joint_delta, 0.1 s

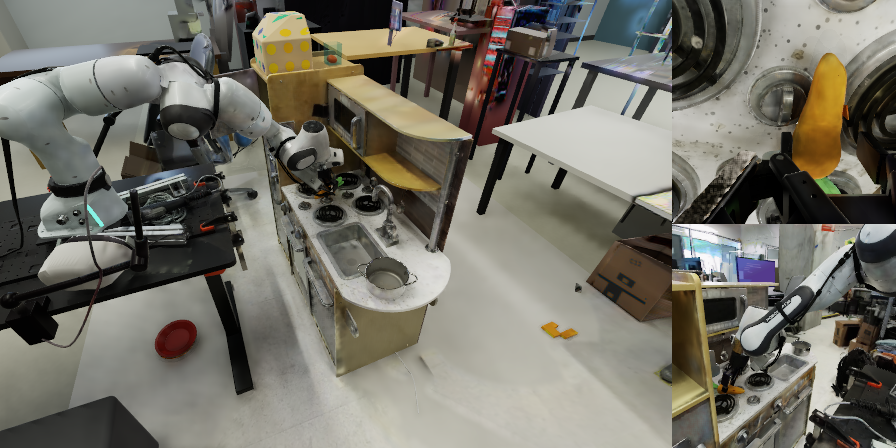R joints -18 79 31 -74 -29 156 -14, 743 129 33, 20 29 -94, -47 87 17, 55. Camera 389 -976 786, 26 73 -63, 94 -34 -1

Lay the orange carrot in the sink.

R507523504537506483488459
